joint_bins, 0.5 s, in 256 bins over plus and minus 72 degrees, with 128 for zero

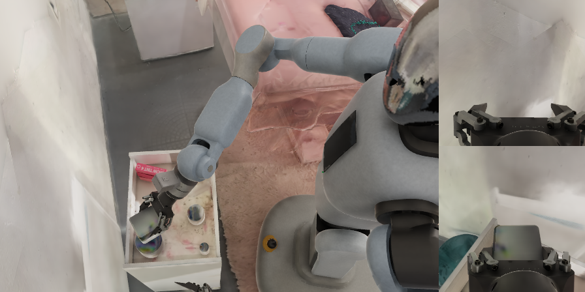R joints 3 69 -62 86 87 -30 32, 557 113 152, 49 42 -76, 66 -76 0, 75. L joints 97 -63 -72 -134 -40 34 24, 417 337 399, 93 -24 -29, -25 -97 1, 103. Camera 291 376 1224, 7 -46 -88, -99 -16 0

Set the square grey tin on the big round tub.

129 136 122 122 133 133 132 160 128 128 128 128 128 128 128 255
